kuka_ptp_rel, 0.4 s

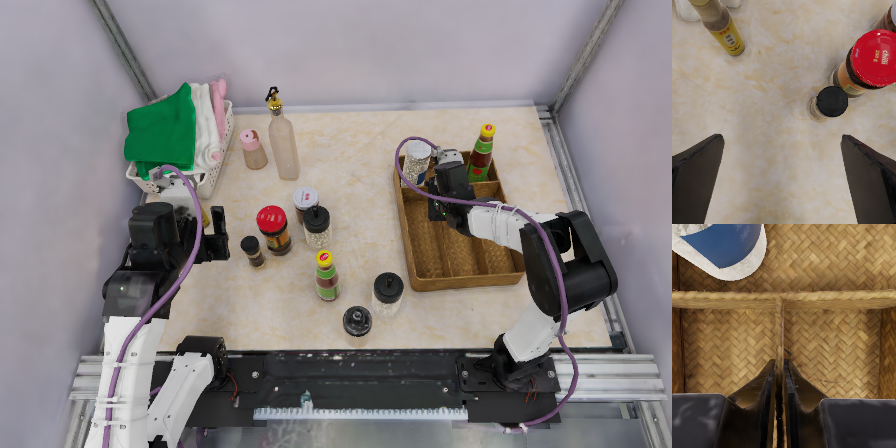R joints 19 96 50 1 11 11, 393 -197 42, 70 5 -71, 6 -100 -1, 5. L joints -3 38 53 -50 -2 -1, 217 305 230, 82 1 -58, 0 -100 -1, 88. Camera -175 13 952, 50 4 -87, 1 -100 -4

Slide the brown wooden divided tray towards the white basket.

R: PTP_REL {A1 0.07, A2 -0.59, A3 -0.65, A4 -0.09, A5 0.06, A6 0.04}
R: GRIP(0.6)
